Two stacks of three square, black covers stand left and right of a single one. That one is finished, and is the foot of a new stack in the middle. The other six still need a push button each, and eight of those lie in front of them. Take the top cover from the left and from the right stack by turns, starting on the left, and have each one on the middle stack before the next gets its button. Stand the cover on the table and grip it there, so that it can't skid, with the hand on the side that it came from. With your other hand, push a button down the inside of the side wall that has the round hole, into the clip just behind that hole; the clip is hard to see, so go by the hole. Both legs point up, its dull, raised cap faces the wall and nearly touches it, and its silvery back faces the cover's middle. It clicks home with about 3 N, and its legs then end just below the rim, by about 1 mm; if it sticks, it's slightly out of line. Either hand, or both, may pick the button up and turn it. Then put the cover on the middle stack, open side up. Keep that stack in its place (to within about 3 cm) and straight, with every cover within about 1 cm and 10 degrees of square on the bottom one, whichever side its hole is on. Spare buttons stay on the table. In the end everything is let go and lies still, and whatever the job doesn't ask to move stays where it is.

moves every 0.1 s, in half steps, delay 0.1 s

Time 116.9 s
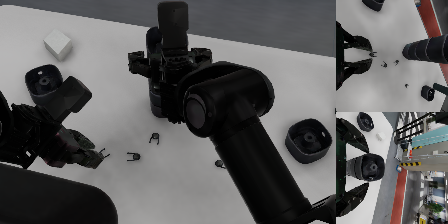C555 R501699420494557582600500508094e546664295 L464736380541585534564500423026e380669310

L506510507
L505510503
Re518488505 L500514500
Re518486505 L500514500
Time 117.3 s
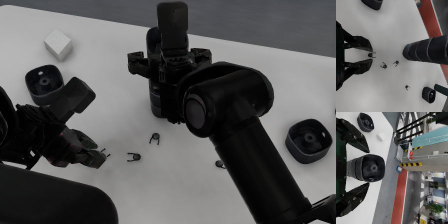C555 R500699420493557582600501508094e546664295 L465738382541585534564500423026e381670311

R504498501 L498512499
R500500500 L499508496
L499506498
L498508499
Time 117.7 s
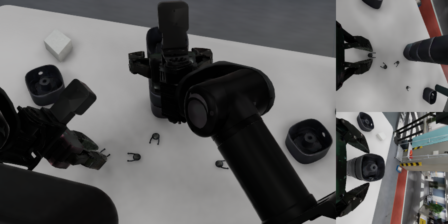C555 R501699420493557582600500508094e548663295 L465740382541585534564500423026e381670311

L499508496
L499508496
Re514488504 L499510496
Re516488504 L499510496
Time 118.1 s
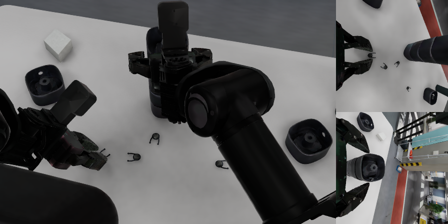C555 R501699420493557582600501508094e548662296 L465741382541585534564500423026e381670311

L499508496
L499508496
L499510496
L496512495
